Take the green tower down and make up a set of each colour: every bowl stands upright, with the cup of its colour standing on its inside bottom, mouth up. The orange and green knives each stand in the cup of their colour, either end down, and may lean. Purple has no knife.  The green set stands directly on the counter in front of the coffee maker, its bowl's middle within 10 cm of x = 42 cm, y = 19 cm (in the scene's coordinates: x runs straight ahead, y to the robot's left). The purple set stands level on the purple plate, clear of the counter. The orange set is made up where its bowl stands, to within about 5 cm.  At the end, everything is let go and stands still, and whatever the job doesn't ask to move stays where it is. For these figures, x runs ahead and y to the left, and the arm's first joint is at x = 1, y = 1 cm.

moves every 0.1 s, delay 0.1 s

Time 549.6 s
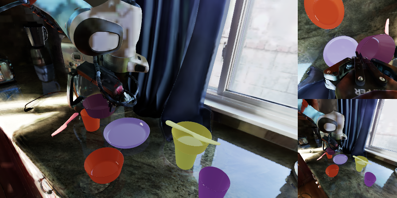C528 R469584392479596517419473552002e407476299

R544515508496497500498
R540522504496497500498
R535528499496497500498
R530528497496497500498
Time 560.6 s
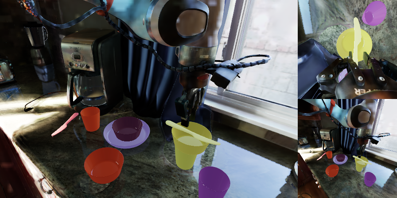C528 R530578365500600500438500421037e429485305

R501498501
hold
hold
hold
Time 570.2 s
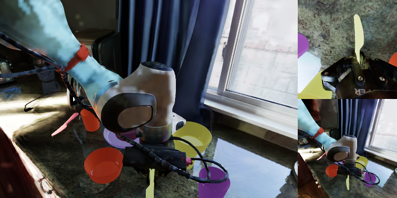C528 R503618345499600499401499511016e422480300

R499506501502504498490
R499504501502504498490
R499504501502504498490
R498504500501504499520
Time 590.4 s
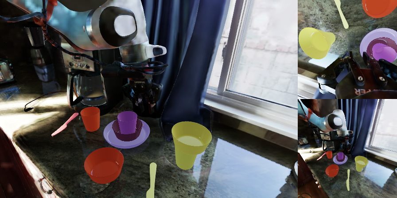C528 R501582383518598493414519547035e413478303

R531490482495499498500
R529495485496499499500
R526498487496499499500
R527500488495499499500
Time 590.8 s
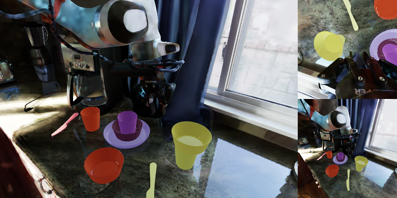C528 R509578377520598492416521549035e414478302

R523501492495498499500
R521505494495498500500
R519507496496498500500
R518508496496498500500
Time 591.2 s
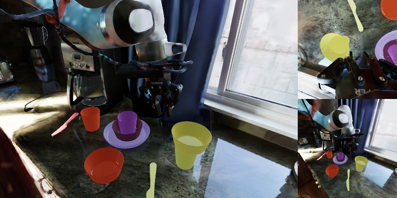C528 R514578374521597491417523550035e416478302

R518507496496498499500
R517506497496498499500
R516507499497498499500
R516508500497498499500
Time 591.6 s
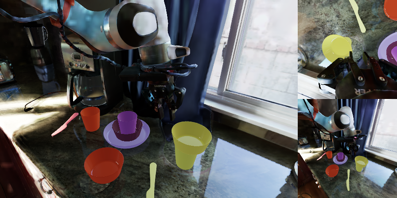C528 R516580371521597489417523551035e417479302

R516509500497498499500
R515507502497498499500
R514506503498498499500
R513504504498498498500
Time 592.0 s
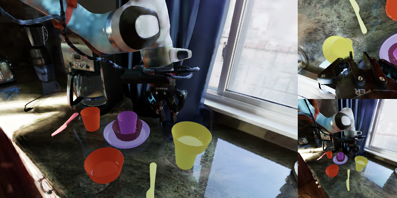C528 R516581370520597488417523551035e418479303

R513503504498497498500
R512503504498498498500
R512503504498498499500
R510503504
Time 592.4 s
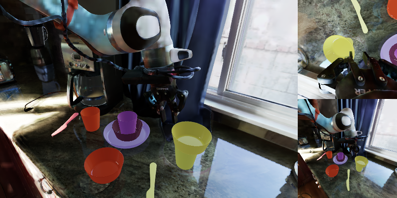C528 R517582371521597488417524550035e418480303

R507502503
R504501501
hold
R499498499
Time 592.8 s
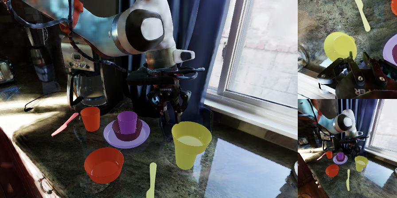C528 R520583372522597487417525549035e420481305

R498498498
R497499498
R497499498
R497499498
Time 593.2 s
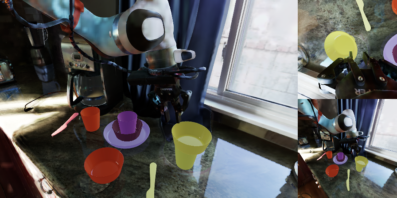C528 R520583372522597488417525549035e421481305

R497499498
R498499499
R498499499
R498498499
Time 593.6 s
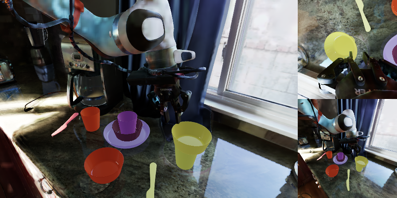C528 R520583372522597487417525549035e421481305

R498498499
R500508498
R502517497
R503523497
R505527498
R507526500
R507523501
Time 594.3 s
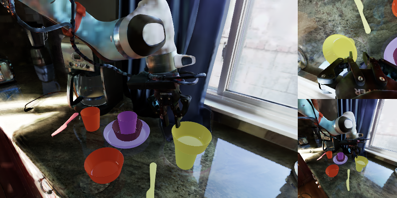C528 R520586370520597486416525549035e422482305

R507518501
R506513501
R505510502
R504508502
